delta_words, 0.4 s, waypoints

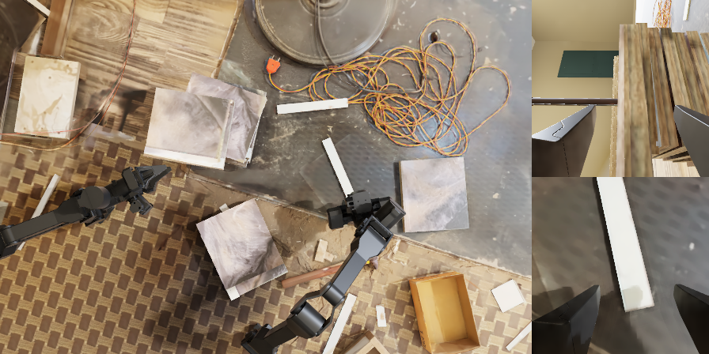R 263 1495 11, -9 87 49, 98 -1 20, 56. L -265 1335 95, 90 -1 44, 1 100 0, 59. Camera 1537, 0 100 6, 100 0 0

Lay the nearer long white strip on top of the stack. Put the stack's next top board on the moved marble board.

R right 1 down 30 away 8 tipnear 2 ccw 6 open 1 L left 25 up 2 away 41 tipnear 1 ccw 10 close 1
